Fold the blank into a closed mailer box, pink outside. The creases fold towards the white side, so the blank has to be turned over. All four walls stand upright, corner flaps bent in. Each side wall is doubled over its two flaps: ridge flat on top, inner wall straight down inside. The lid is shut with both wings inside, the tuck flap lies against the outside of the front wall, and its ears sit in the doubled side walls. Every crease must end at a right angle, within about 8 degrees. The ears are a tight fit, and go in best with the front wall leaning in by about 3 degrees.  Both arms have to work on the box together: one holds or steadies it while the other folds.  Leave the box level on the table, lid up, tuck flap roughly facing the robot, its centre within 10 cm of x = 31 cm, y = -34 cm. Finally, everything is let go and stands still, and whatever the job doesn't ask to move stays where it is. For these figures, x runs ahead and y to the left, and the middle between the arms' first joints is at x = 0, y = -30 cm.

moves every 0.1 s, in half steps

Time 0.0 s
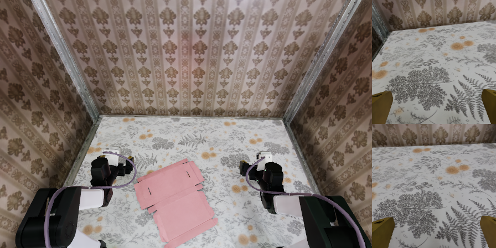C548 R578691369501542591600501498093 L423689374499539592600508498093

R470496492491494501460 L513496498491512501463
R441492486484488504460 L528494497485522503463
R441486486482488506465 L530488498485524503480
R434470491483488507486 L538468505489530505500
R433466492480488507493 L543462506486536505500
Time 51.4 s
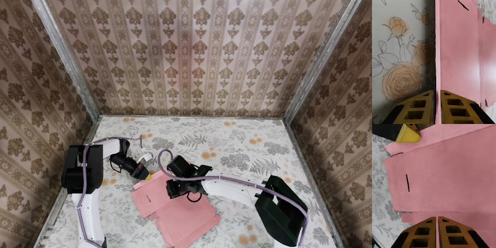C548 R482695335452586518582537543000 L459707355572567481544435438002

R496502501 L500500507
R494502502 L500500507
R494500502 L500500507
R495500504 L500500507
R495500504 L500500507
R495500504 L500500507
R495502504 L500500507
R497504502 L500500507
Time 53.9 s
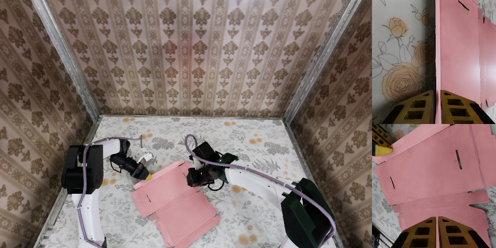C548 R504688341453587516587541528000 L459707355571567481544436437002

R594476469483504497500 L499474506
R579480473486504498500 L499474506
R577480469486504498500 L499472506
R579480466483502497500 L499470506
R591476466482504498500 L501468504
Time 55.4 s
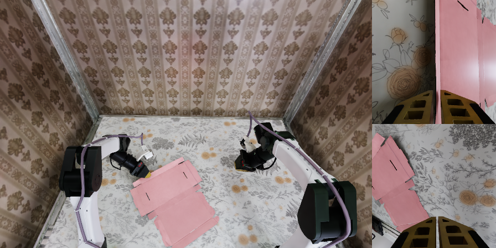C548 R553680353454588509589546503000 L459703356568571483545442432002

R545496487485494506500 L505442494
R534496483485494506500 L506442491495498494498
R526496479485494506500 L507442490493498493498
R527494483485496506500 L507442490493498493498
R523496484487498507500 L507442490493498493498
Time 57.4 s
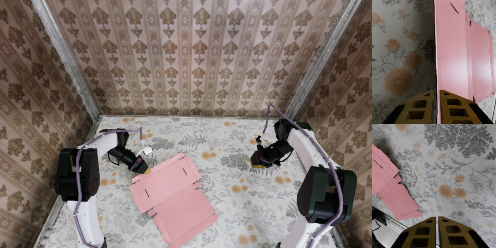C548 R568679355451587501587549497000 L460694356568571484544442431001

R496500495 L503498493492498496499
hold
hold
L500506500
L498506501
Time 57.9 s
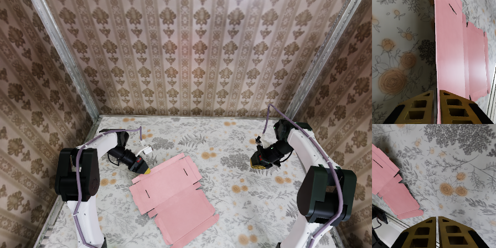C548 R568679354450587500587549497000 L460693355570570483543440433001

L498506501
L498506501
L498506501
L498506501
L498506501
L500506500
L500506500
L500506500
L500506500
L500506500
L498506501
L498506501
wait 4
L508468497511506505499
L514436492519512509499
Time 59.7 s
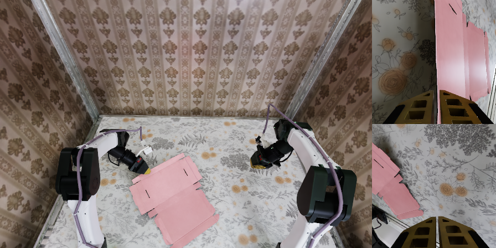C548 R568679354451587500587549497000 L460694355570570482543440433001

L520404490527516513499
L524378485532520517499
L522366482534520517499
L518372477531520519499
L517390458530520518499
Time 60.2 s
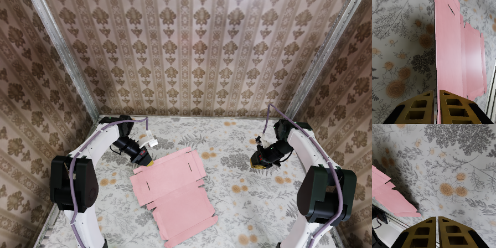C548 R568679354451587500587549497000 L466675355562578488537458418001

L518404440530520518499
L519410430532522517499
L520412429533522515499
L519416430535520514499
L519420434535520514499
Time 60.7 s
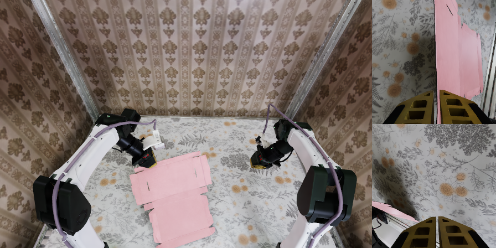C548 R568679354451587500587549497000 L473659344555583494526476406001

L517418438537520513499
L517416441538518512499
L524414451545516512499
L530414456551516510499
L533412464556514506499
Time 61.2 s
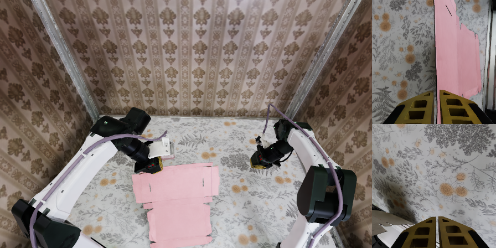C548 R568679354451587500587549497000 L480648333550587501511496401001

L533412471557510504499
L535412480560506501499
L538408488563506499499
L528416522566500496499
L518424556569494493499
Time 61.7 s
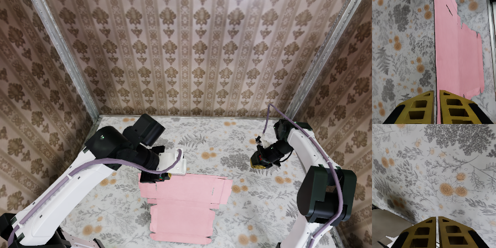C548 R568679354451587500587549497000 L489637323546587518493524403001

L513430579571490489499
L513428587574492486499
L516430584574494486499
L518428580574496486499
L521424581576496485499
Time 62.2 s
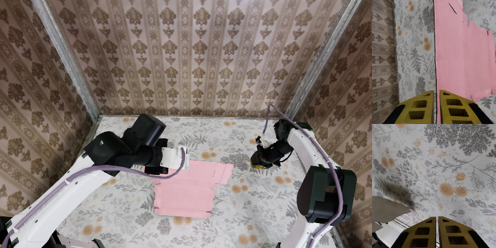C548 R568679354451587500587549497000 L491633334547577543492552415001

L521418581577496484499
L516424584577496484499
L510430589576496482499
L505436593578494481499
L502432595576492479499
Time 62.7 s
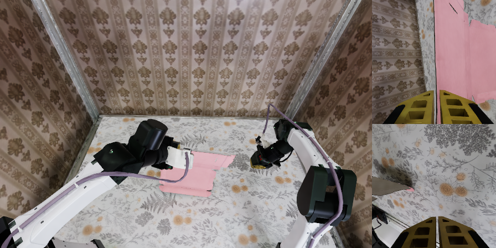C548 R568679354451587500587549497000 L494636346549563560487574434001

L499424597580492477499
L497414596581492476499
L494410588578492476499
L493404576574492476499
L494404566568492475499
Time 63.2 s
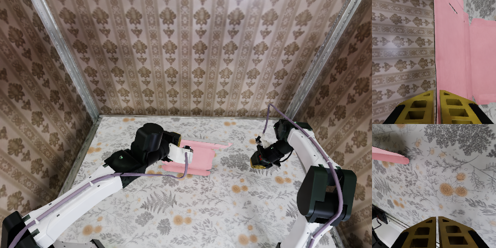C548 R568679354451587500587549497000 L495638360552542574487590458001

L493410549554492476499
L493420542548492478499
L494432536542492480499
L494444536539492482499
L493450535536492481499
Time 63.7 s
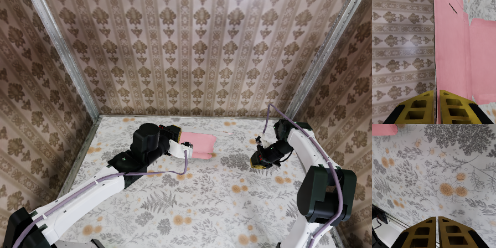C548 R568679354451587500587549497000 L495634365553529580489595472001

L492448533534492483499
L489444530536494481499
L490442524533494481499
L490444517529494482499
L493444510526496481499
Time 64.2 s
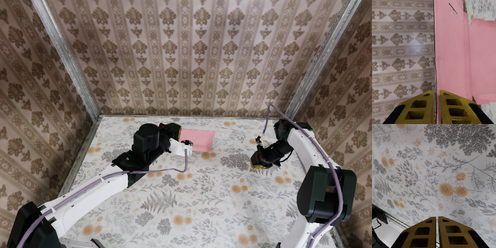C548 R568679354451587500587549497000 L495634370553522582490597480001

L491446509523496484499
L490450507520496483499
L490454507520494483499
L492454506518496484499
L494452505517496486499
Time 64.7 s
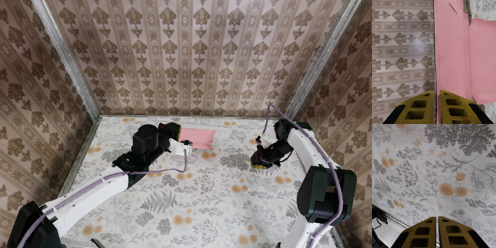C548 R568679354451587500587549497000 L495634370553519583492598483001

L495450504517496486499
L496456501513496488499
L497468500510498490499
L496478498505498494499
L496488498
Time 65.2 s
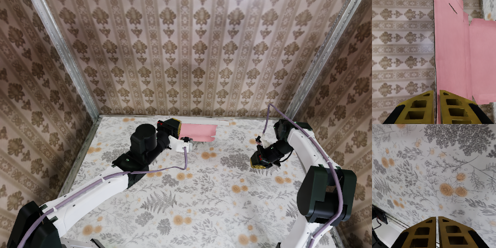C548 R568679354451587500587549497000 L495629371553511584497599489001

L495494496
L495494496
L496496498
L499498498
L499500498
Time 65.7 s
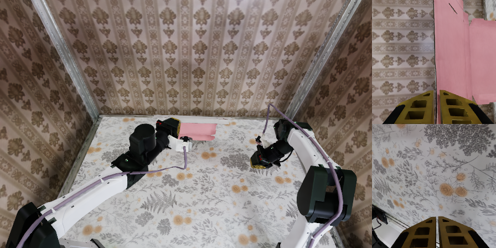C548 R568679354451587500587549497000 L495628371553510584498599490001

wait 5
L501532504
L500560507
L501582512503500500499
L503586518
L506566495500500497499
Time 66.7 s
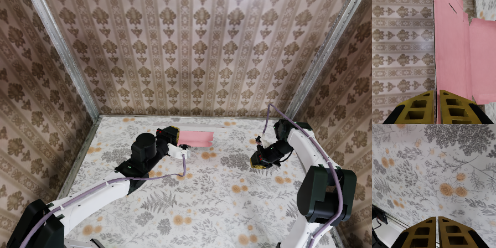C548 R568679354451587500587549497000 L493640370552512585497599488001

L508552470492502499499
L506540447483502497499
L507528431482502496499
L504536423473500497499
L501560423464498501499
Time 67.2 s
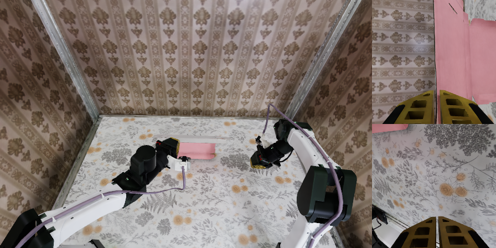C548 R568679354451587500587549497000 L494645359553517583500598480001

L498576432459498505499
L496586429454498508499
L496594426451498508499
L496596426451498511499
L496606429451498511499
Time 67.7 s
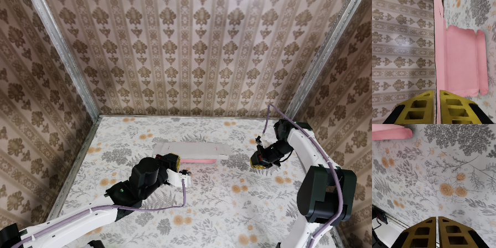C548 R568679354451587500587549497000 L494653346554533578500592460001

L492614434451498511499
L491598450460498509499
L491596450460498509499
L493594446461500508499
L493580453467500509499
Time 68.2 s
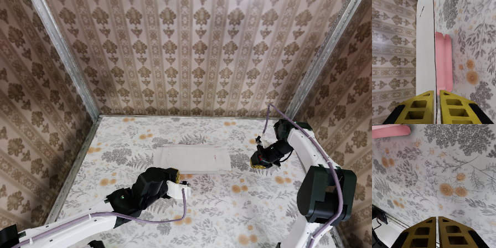C548 R568679354451587500587549497000 L494665338552548571500583444001

L494586447464502509499
L495590442461502508499
L497580448467502506499
L496592454464504509499
L496598461463504507499
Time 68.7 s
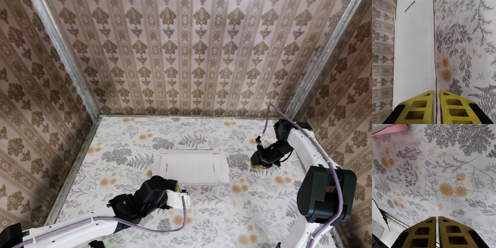C548 R568679354451587500587549497000 L493676330551559562500573431001

L499602464463504507499
L499618461459506508499
L503614463460506506499
L505602469462504502499
L506574478473504500499
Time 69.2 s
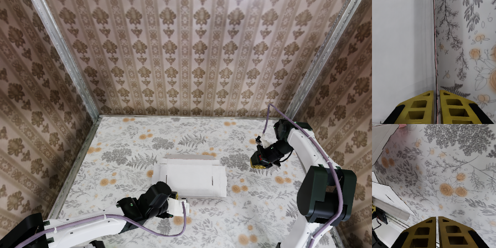C548 R568679354451587500587549497000 L492692325549571550497559419001

L507560483479504498499
L507554485482504498499
L507558485483504500499
L504550485484506502499
L502544486487506502499
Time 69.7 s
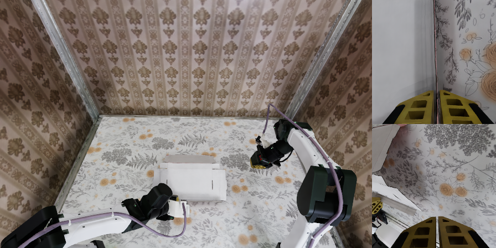C548 R568679354451587500587549497000 L492699324550574545499553415001

L502540486487506502499
L502546486487506502499
L501548484485504503499
L500546483485504503499
L501544484487504502499
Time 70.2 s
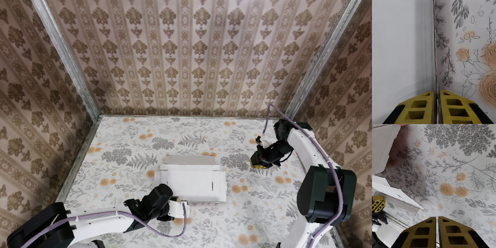C548 R568679354451587500587549497000 L492702324550575543499551414001

L498540484488506504499
L499536486488506504499
L499530486490506503499
L499528486490506503499
L499528486490506503499
